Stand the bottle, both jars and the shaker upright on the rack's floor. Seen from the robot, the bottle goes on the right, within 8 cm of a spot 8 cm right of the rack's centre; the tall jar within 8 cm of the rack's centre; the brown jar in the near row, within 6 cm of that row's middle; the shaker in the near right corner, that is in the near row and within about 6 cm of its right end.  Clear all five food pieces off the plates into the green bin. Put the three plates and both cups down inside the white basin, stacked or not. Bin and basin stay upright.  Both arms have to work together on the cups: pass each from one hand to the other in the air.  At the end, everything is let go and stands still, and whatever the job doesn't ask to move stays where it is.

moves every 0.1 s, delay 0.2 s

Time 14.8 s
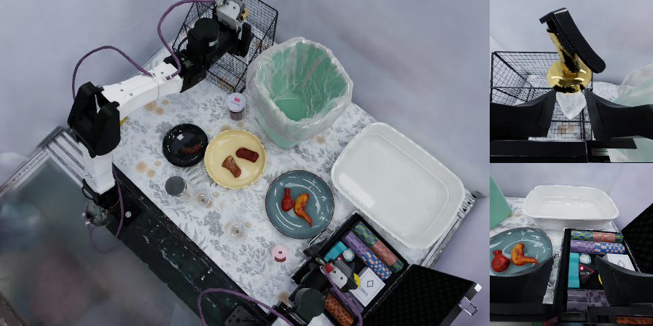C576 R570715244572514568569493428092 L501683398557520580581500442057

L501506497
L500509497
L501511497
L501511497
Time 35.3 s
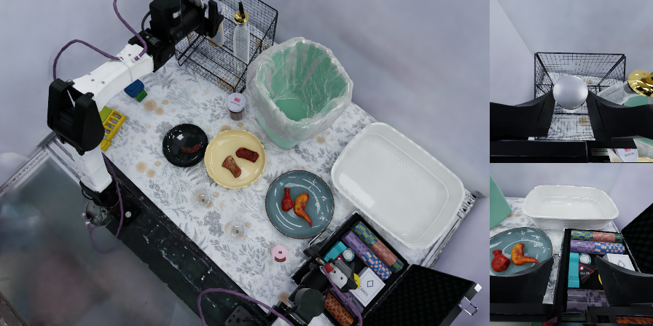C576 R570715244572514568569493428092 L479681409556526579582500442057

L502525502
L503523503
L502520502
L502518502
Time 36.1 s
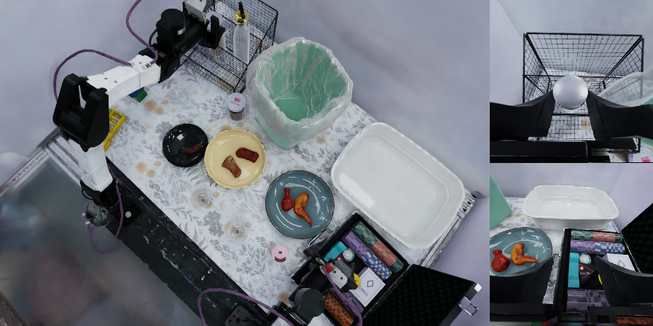C576 R570715244572514568569493428092 L479693409556523579582500442057

L502511501
L501514500
L501515500
L501514499
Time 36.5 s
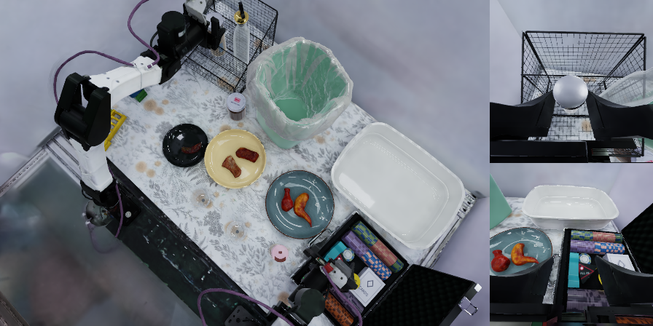C576 R570715244572514568569493428092 L479694410556522580582500442057

L501511500
L501508500
L501506500
L501506499
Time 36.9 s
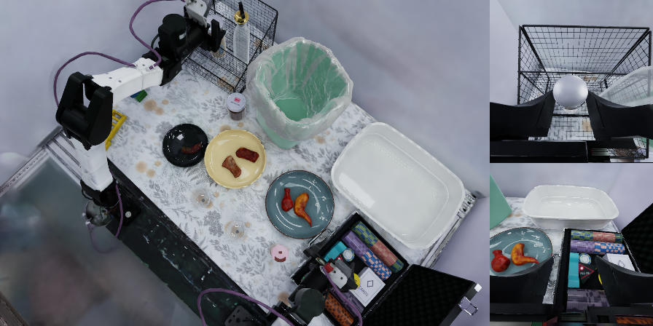C576 R570715244572514568569493428092 L479696410556522580582500442057

L501506499
L501506499
L501506499
L501504499
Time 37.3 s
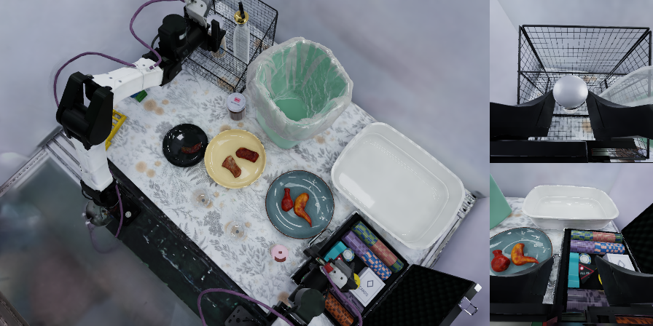C576 R570715244572514568569493428092 L479696410556522580582500442057

hold
hold
hold
hold
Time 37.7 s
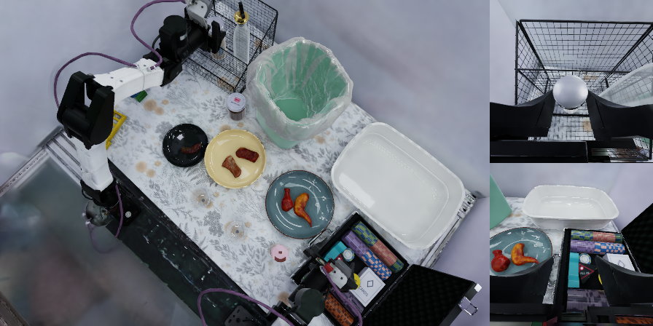C576 R570715244572514568569493428092 L479698410556523579582500442057

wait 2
L501499500500501500515
L501499500500501500515
L501499500500500500514
hold
L500502499
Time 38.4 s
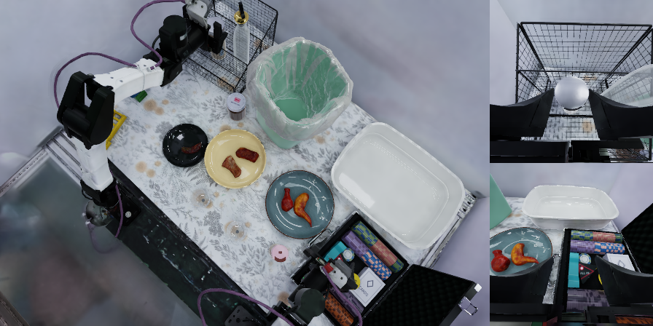C576 R570715244572514568569493428092 L479697410556522580582500442071

L499503499
L499503499
L496498496
L494493492
L486484480
L478475470
L479470458502499499500
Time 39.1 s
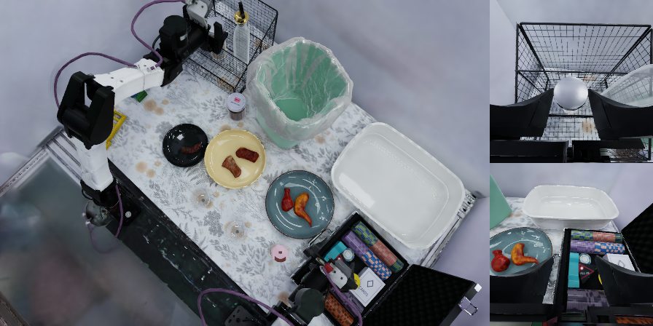C576 R570715244572514568569493428092 L479698409556523579582500442071

L485466454506498496500
L491476462507498496500
L499491463506497495505
L501500466506496495505
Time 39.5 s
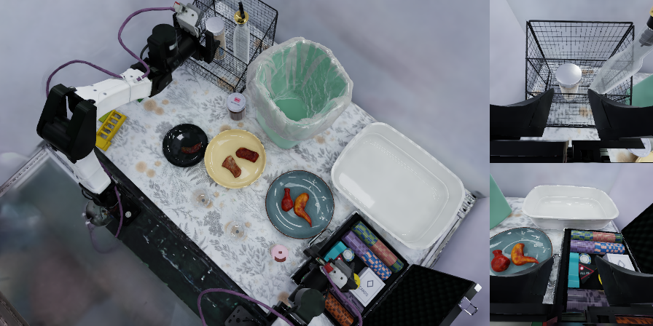C576 R570715244572514568569493428092 L474692395556523580582500442071

L499504463507496495500
L498499460507496494500
L495491461508496494500
L493487462507496493500
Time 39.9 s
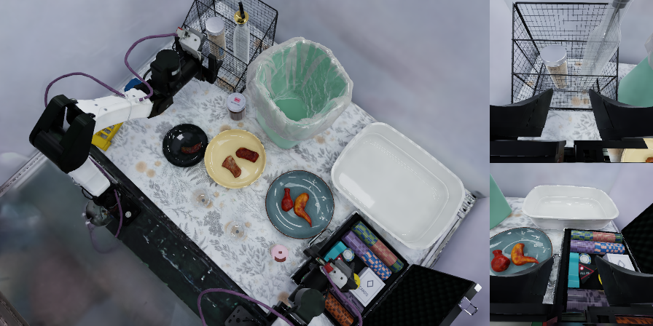C576 R570715244572514568569493428092 L476700383556523580582501443075

L492488462507497493500
L492493461506497494500
L492498461505497495500
L492500460504497496500
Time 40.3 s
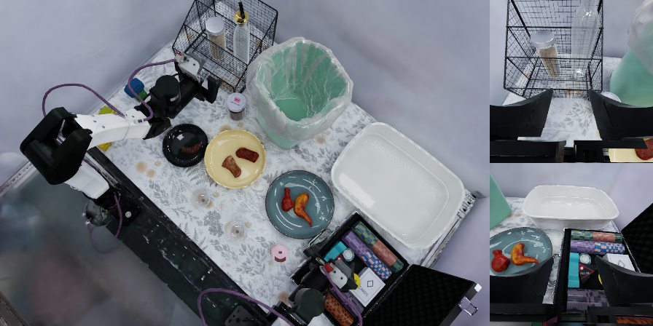C576 R570715244572514568569493428092 L475702369556519581582501443075

L492500461504496495500
L491500461504496495500
L504496466503495495500
L516492471503495495500
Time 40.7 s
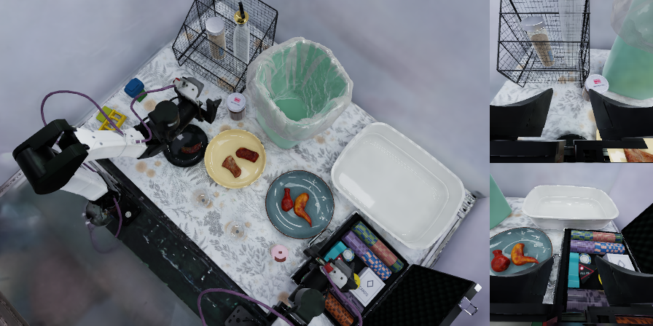C576 R570715244572514568569493428092 L475706355556518581582502442075

L518488482503495495500
L522485500502495495500
L524484516501494497500
L528484522501495497500
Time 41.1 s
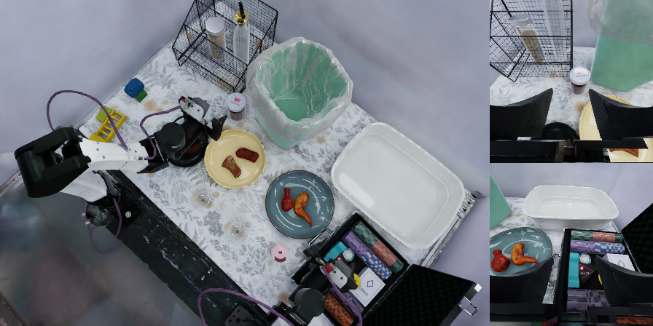C576 R570715244572514568569493428092 L481705345557515580581502442075

L523490518500497499500
L514505515499497502500
L508515513498498503500
L507518512498498503500
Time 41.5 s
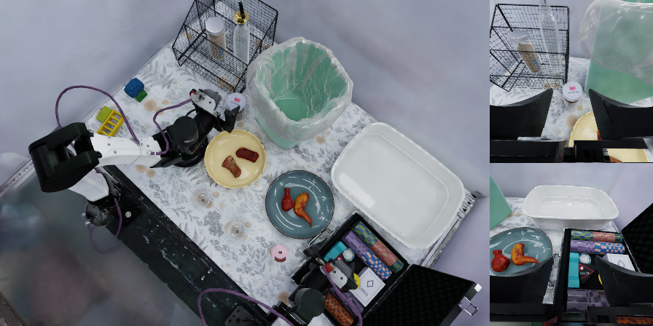C576 R570715244572514568569493428092 L490699350556510582583499444075

L506515511
L506508511
L505502511
L505500512
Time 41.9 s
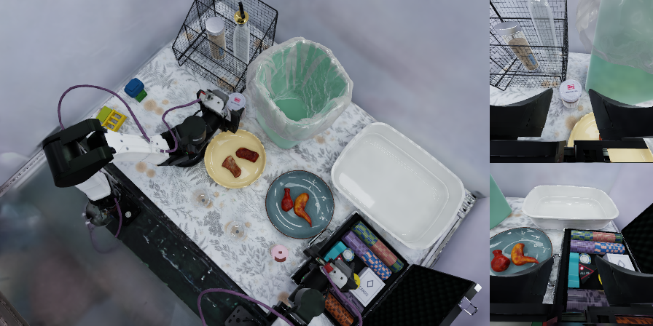C576 R570715244572514568569493428092 L492706351555515582583501444075

L505500512
L504501512
L502500511
L501498510
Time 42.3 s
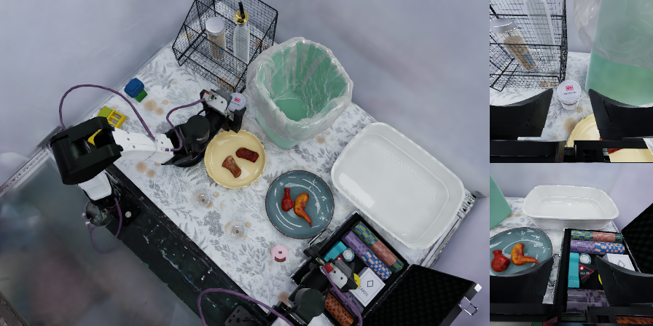C576 R570715244572514568569493428092 L494708353555515582583501444075

L500495509
L500495508
L500496508
L499496508
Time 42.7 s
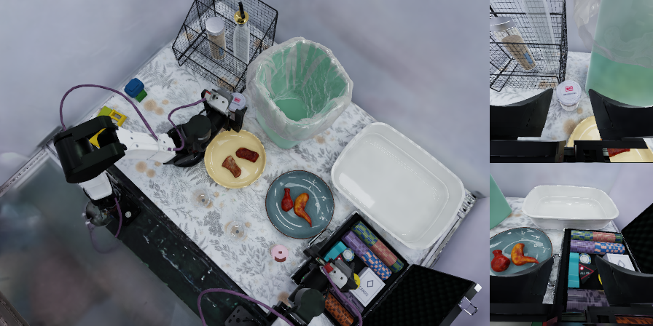C576 R570715244572514568569493428092 L494708353555514582583501444075

L499497507
L500498504
hold
hold
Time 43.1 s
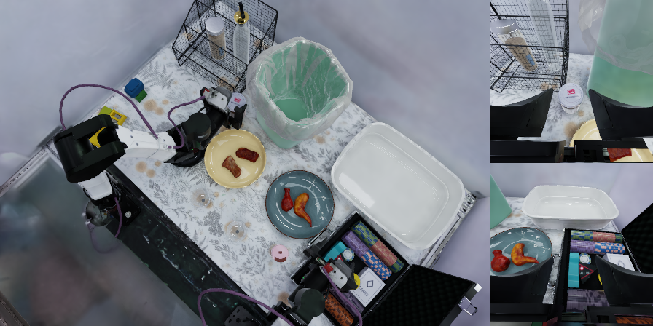C576 R570715244572514568569493428092 L493707355554513583584500446075

hold
hold
L502507502
L503514506
L504519507
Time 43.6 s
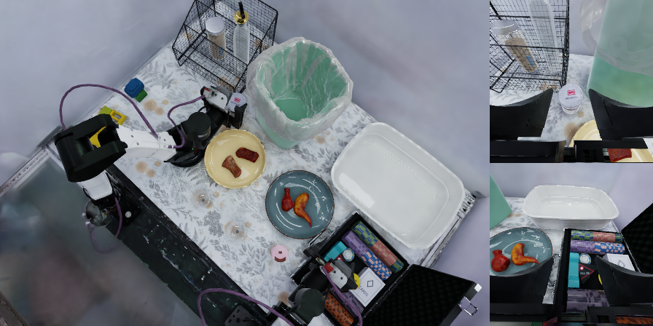C576 R570715244572514568569493428092 L494707355554513583584500446075

L503519508
L502512505
L503505504
L502500503
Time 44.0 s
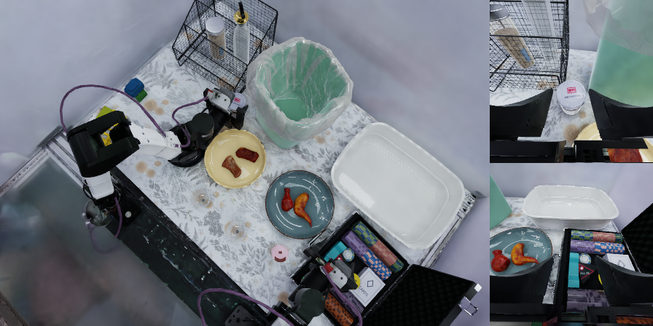C576 R570715244572514568569493428092 L495715357554515583584501446075

L501499502
L500499502
hold
hold
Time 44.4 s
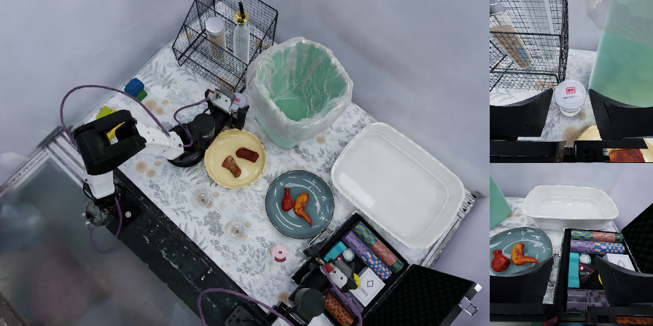C576 R570715244572514568569493428092 L496715357554514583584500445075

hold
hold
hold
L499500500500500500468
L499500500500500500468
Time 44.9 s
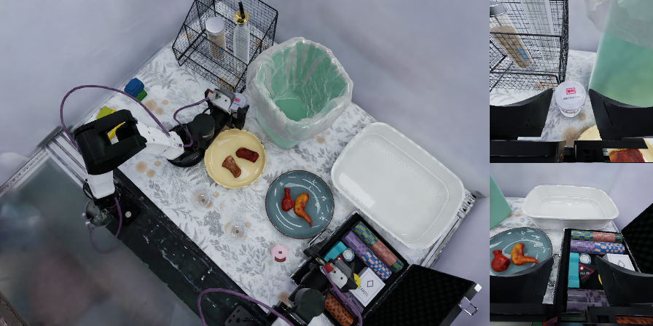C576 R570715244572514568569493428092 L495715358554513583584500445075

L499500500500500500477
L499500500500500500483
L499500500500500500483
L499500500500500500483
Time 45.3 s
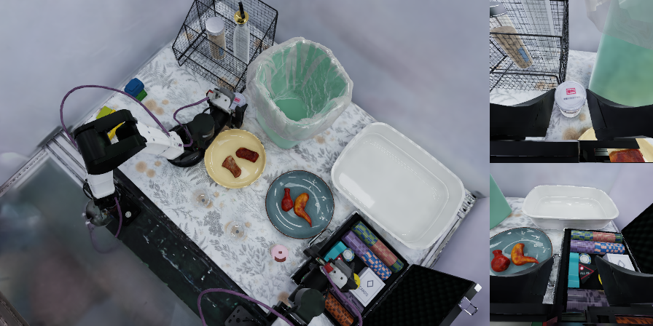C576 R570715244572514568569493428092 L495715358554513583584500445062

L499490500
L499480500
L492465496
L484450492
L473446488
L464449485502500497490
L457464484
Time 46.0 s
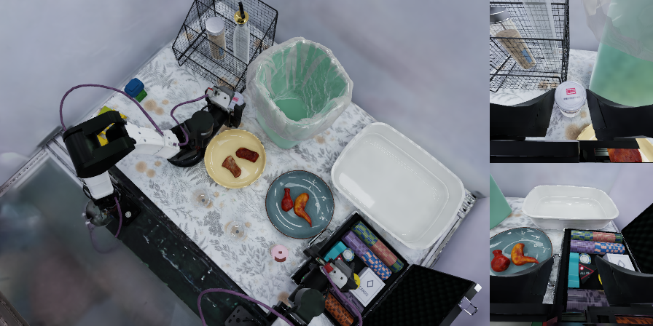C576 R570715244572514568569493428092 L493707356554515583584500445062

L468482488
L465476500500501501490
L462464510501503500490
L453452521501504500490
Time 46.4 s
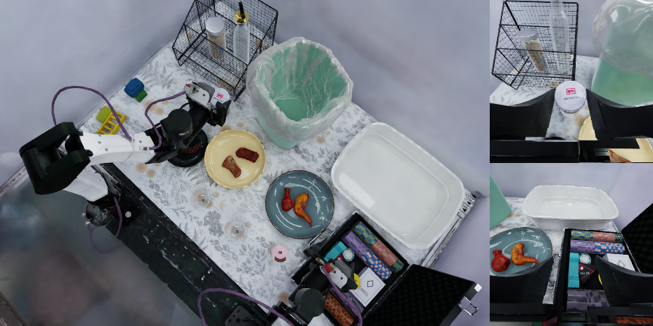C576 R570715244572514568569493428092 L482699353554514583584500446062

L451442526503504499490
L456445526502506500490
L463448525502509502490
L475454525502509501490
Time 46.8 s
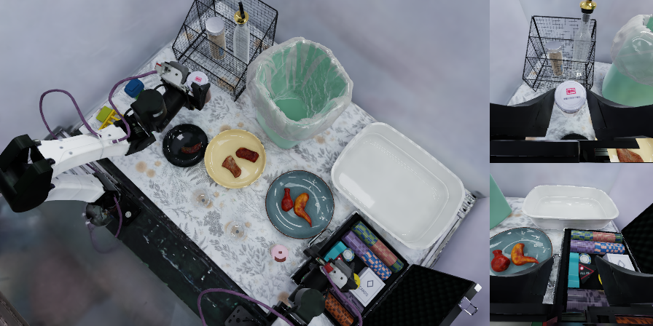C576 R570715244572514568569493428092 L464686364552514585586498448062

L485458525502509501490
L497466520503509500490
L513476523503508501490
L522488525503506501490
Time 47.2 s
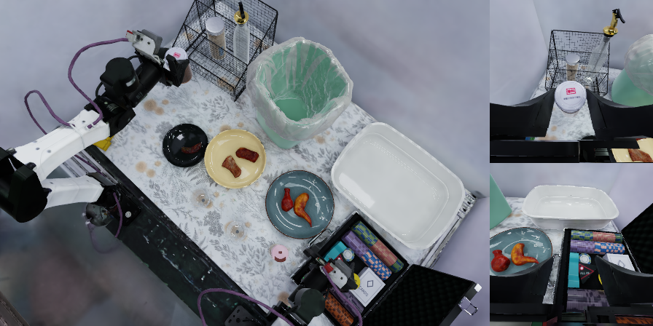C576 R570715244572514568569493428092 L455675375554515583584498446062

L526493526503505501490
L520489517504503500490
L517480514506502499490
L516473512508502497490
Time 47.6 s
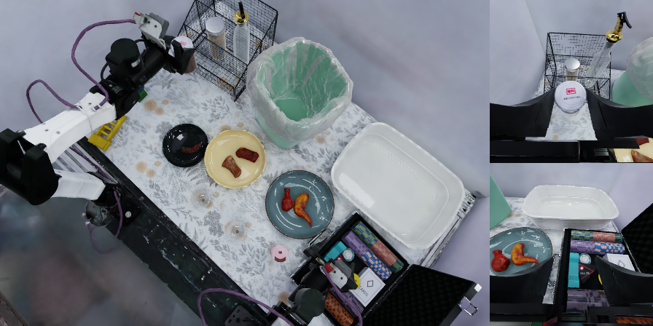C576 R570715244572514568569493428092 L460680383556520580582497443062

L515472515508502497490
L514477513507501498490
L513478511507501498490
L513476509508501497490
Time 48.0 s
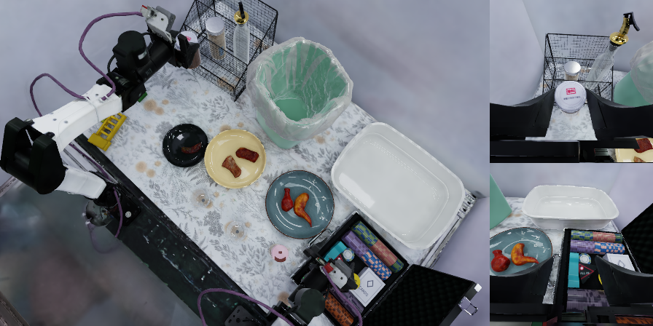C576 R570715244572514568569493428092 L462679387556520580582497443062

L512474508508501497490
L512474508508501497490
L513473508508501497490
L511473507508501497490
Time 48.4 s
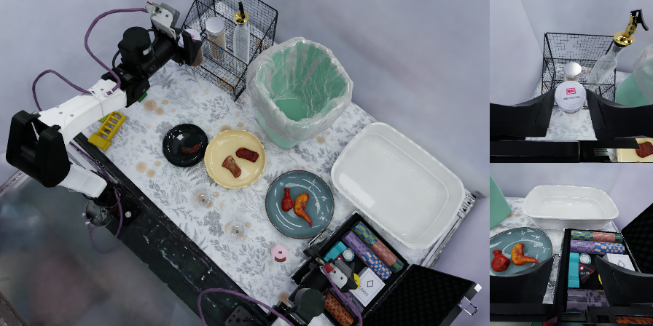C576 R570715244572514568569493428092 L464680390556521580582497443062

L510473504508501497490
L508474501508501497490
L508474500508501497490
L508474500508501497490
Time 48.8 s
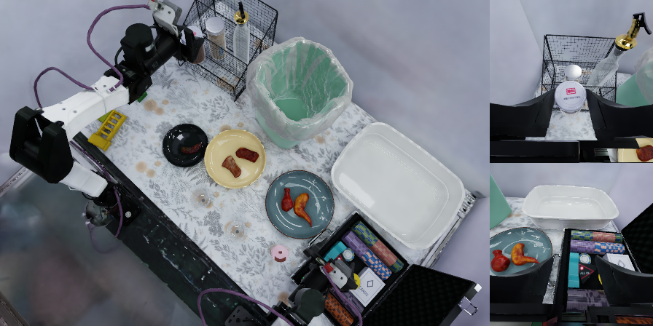C576 R570715244572514568569493428092 L465680391556520580582497443062

L508474500508501497490
L507475500508501497490
L505478501507501498490
L502485500505500499490
L499491500
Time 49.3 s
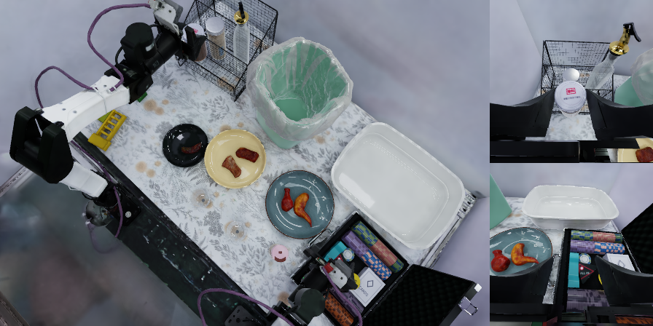C576 R570715244572514568569493428092 L467676391558515580581499442062

L499496499
L499498499
L499499499
L499498498
